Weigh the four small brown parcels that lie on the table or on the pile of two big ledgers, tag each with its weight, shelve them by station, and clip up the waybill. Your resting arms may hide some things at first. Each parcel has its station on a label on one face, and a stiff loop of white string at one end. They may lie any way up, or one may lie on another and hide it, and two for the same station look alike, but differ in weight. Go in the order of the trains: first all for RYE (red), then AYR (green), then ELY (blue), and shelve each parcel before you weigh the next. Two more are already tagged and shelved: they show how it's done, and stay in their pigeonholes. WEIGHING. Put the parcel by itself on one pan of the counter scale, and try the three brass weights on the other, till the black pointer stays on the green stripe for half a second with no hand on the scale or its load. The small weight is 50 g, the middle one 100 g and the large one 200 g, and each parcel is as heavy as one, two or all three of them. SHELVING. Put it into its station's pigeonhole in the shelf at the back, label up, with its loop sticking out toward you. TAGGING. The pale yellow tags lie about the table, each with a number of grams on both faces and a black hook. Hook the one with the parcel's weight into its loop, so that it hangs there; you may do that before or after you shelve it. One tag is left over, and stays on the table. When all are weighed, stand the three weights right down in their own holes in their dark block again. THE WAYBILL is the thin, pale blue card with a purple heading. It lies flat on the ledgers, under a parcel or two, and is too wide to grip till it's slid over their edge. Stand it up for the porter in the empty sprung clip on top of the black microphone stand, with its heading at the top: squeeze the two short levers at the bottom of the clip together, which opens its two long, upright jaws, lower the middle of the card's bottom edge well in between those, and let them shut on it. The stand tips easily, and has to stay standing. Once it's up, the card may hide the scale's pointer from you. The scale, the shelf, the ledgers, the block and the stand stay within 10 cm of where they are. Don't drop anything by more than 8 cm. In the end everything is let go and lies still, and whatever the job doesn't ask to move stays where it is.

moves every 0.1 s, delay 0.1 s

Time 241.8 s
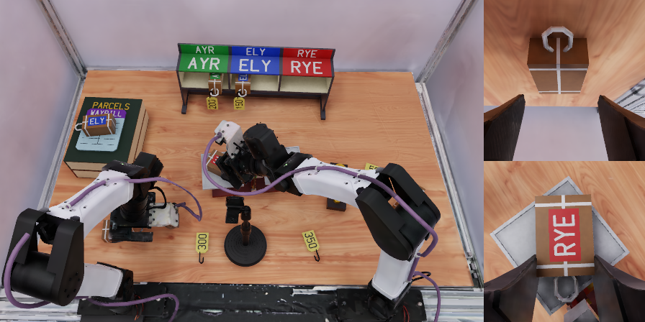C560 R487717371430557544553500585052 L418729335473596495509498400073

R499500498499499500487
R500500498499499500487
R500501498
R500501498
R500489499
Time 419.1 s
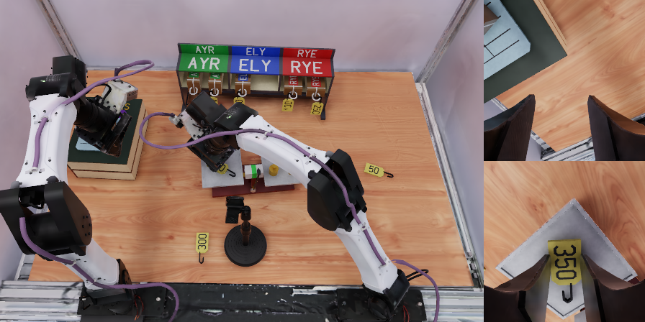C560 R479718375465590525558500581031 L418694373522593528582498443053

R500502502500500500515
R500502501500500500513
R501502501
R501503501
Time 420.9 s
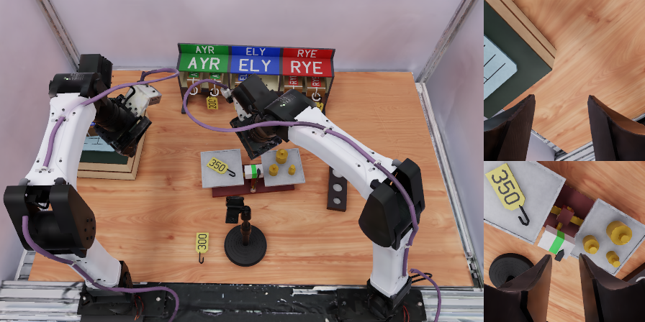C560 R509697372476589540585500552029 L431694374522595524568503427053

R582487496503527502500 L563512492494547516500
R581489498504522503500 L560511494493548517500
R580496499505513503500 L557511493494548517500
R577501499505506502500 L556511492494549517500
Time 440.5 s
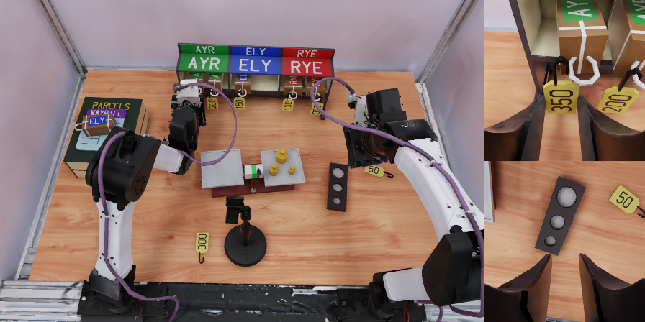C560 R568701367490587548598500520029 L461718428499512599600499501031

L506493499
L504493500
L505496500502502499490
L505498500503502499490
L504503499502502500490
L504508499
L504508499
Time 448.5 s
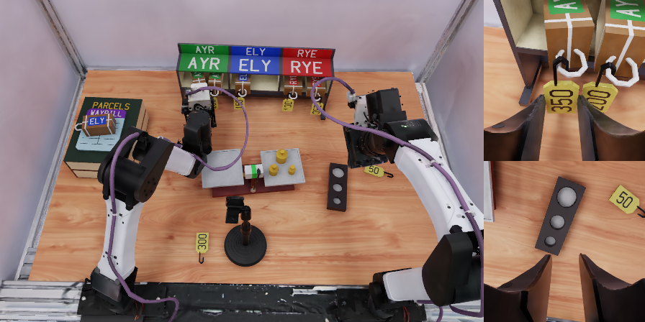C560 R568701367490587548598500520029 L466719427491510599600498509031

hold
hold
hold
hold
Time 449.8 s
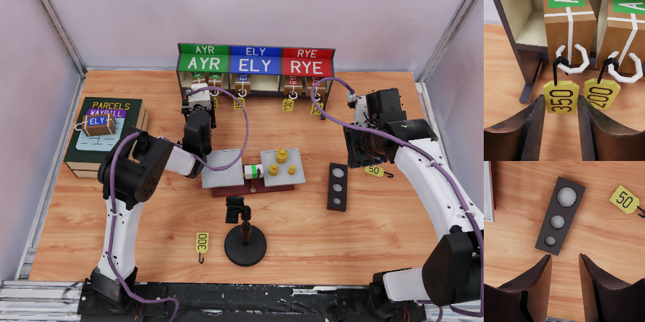C560 R568701367490587548598500520029 L466720427491511599600499509031

L485498505501497500490
L487498504501497500490
L488498503
L488498503501497500490
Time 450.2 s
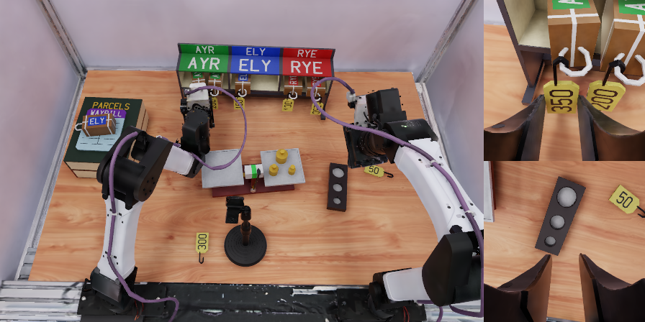C560 R568701367490587548598500520029 L465720427491511599600499509031

L488498503501497500490
L488498503501497499490
L490498503501497499490
L493498502
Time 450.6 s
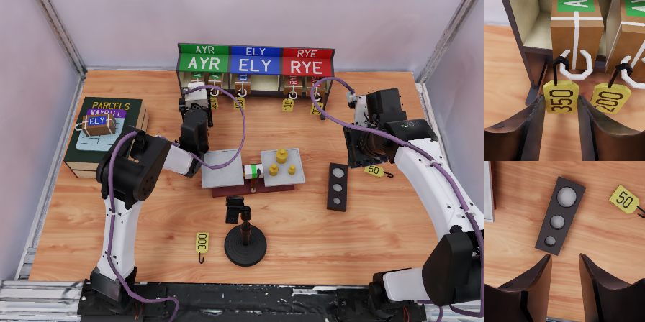C560 R568701367490587548598500520029 L463720428490511599599499510031

L498499500
hold
hold
L500499500500499500516
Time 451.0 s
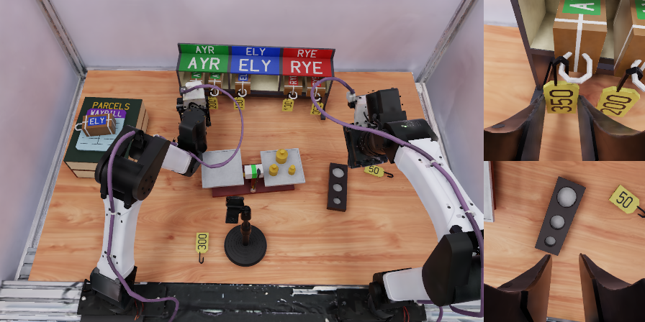C560 R568701367490587548598500520029 L462720428489511599599499511031

L500499500500499500516
L501499500500500500513
L503499500
L504499500
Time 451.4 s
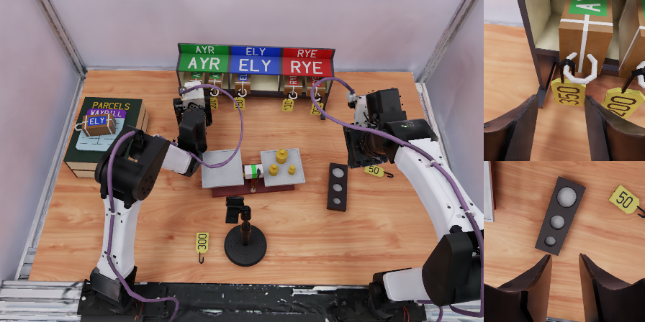C560 R568701367490587548598500520029 L461720428487511599599500513046

L504499500
L503499500
L505498490
L506497479
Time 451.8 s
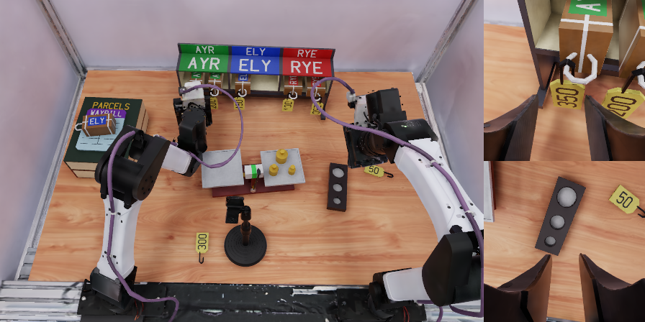C560 R568701367490587548598500520029 L461720428487511599599500513046

L506493467496508505500
L507479462494515508500
L497457467490524513500
L485448473485530519500
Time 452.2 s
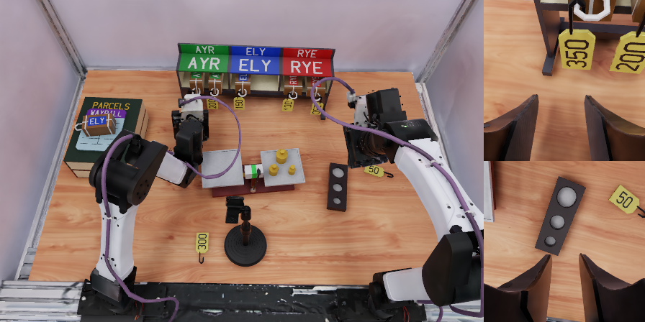C560 R568701367490587548598500520029 L460724418492520598600507507046

L470455478479532524520
L457473478474530529520
L457502464461532531515
L461518452451534531500
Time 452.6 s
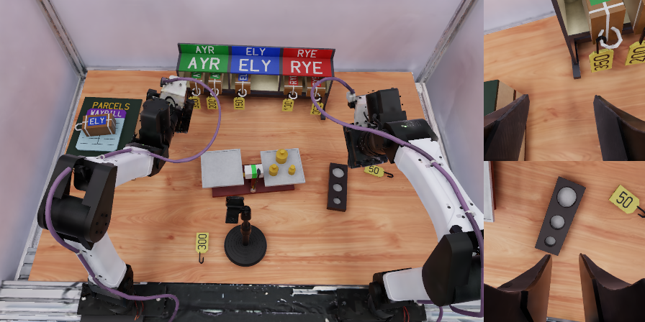C560 R568701367490587548598500520029 L447706414508533594595525483065

L462512450452535530500
L460500452456535528500
L458488457460535526500
L457486461462535525500
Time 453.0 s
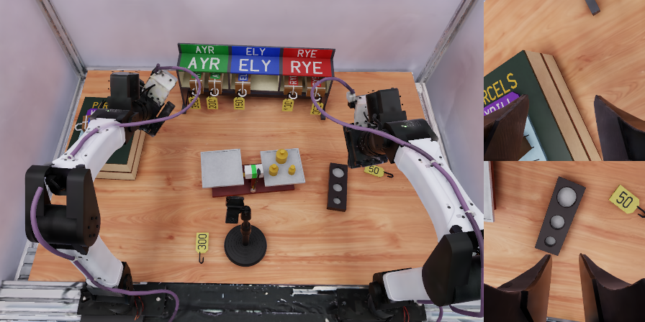C560 R568701367490587548598500520029 L432704407514569571577537449065

L455492462461535525500
L453496461460536525500
L450495466462535525500
L446493471464534525500
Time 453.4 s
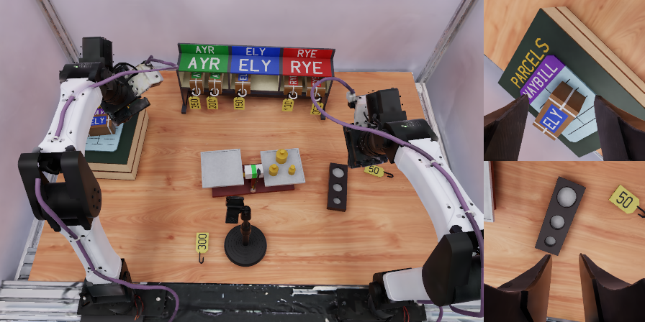C560 R568701367490587548598500520029 L416697406510589545550534420065

L451502478470530524500
L457512483474526522500
L475521482479519514500
L489521486486512508500
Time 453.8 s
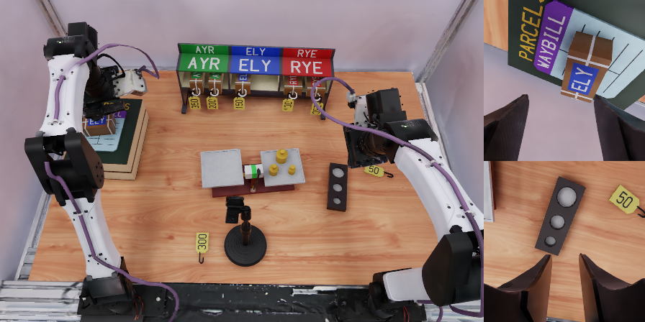C560 R568701367490587548598500520029 L402698405497598522522522405065

L497512488492507504500
L499505489495504502500
L500499492497503501500
L500495494
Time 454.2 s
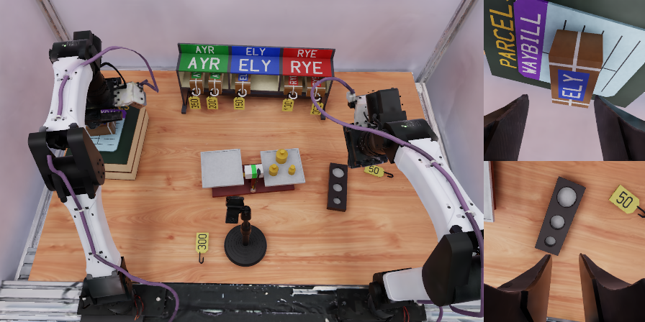C560 R568701367490587548598500520029 L400703404494599514514514402065

L501495494
L501495493
L501495493
L501495493
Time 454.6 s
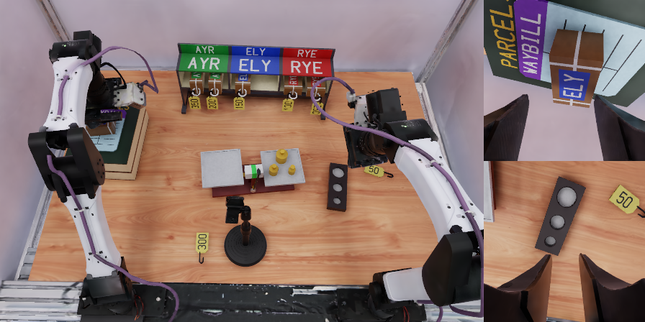C560 R568701367490587548598500520029 L400703404494599514513514402065

L501495493
L501495494
L501495496
L501496498
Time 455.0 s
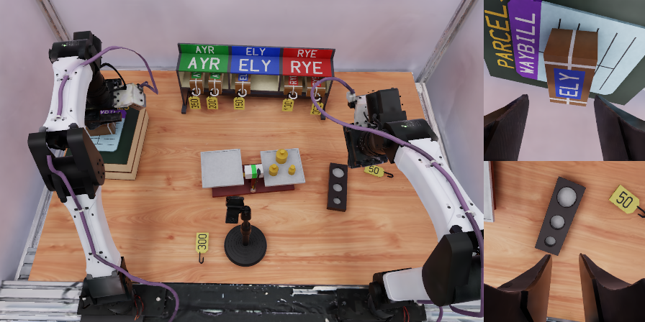C560 R568701367490587548598500520029 L400703403494599512512513402065

L500498499
hold
hold
hold
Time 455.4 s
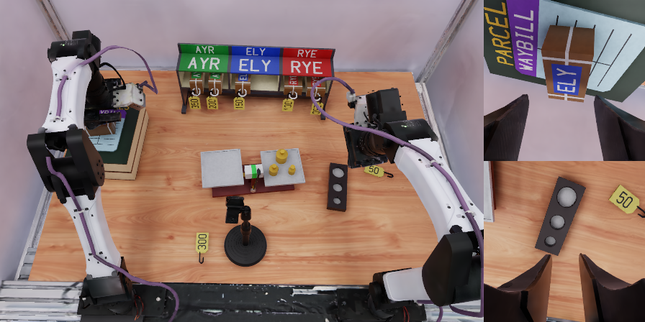C560 R568701367490587548598500520029 L400702402494599512512513402065

L501507495493500499500
L502513489486500498500
L501520495485500498500
L500530502485500498500
L500537502487500498500
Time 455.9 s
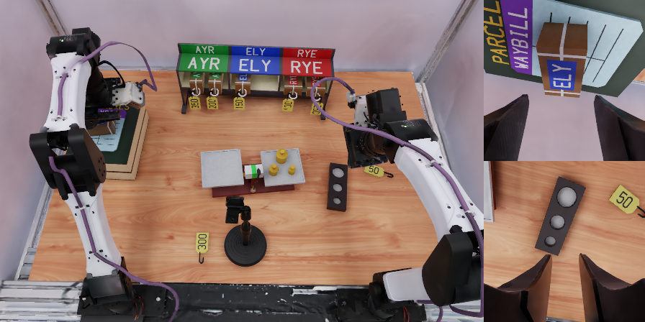C560 R568701367490587548598500520029 L400701401495600507512507401065

L500534501491500499500
L501523499495500499500
L500516500497500499500
L500512502
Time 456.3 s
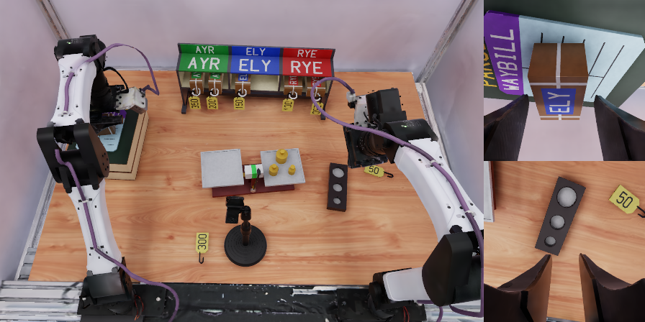C560 R568701367490587548598500520029 L400709401496600498512498401065

L500508505
L500508504
L500508504
L500508504499500500466
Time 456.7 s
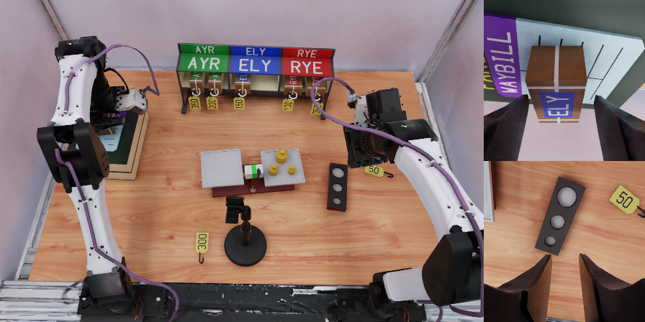C560 R568701367490587548598500520029 L400709401496600498512498401065

L500508502499500500466
L500508502498500500475
L500507501498500500488
L500507501498500500488
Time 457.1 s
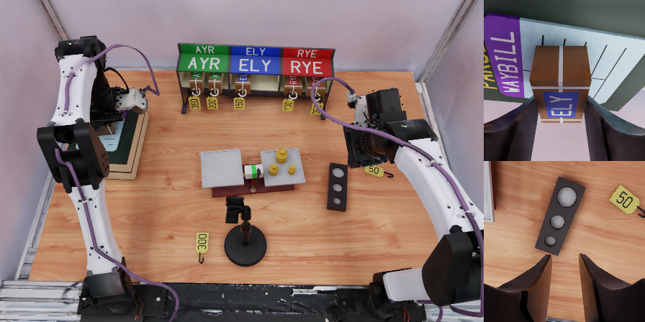C560 R568701367490587548598500520029 L400709401496600498512499401044

L500507501499500500488
L500507501
L500507501
L500498501503500500490
L500488502507500501490
L500479502512500501490
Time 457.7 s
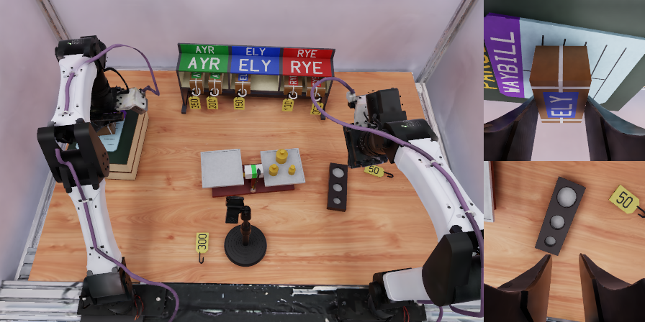C560 R568701367490587548598500520029 L400709401496600499512499401044

L500470503516500502490
L500470503514500502490
L500471504512500501490
L500472504510500501490
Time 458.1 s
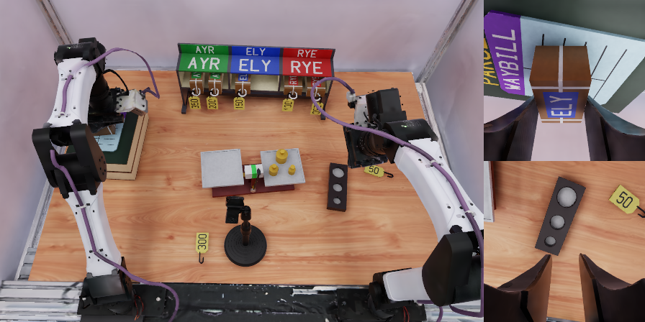C560 R568701367490587548598500520029 L400709401495600504512504401044

L500472503510500501490
L500472503510500501490
L500472503510500501490
L510470501509498500490
L521469498508496500490
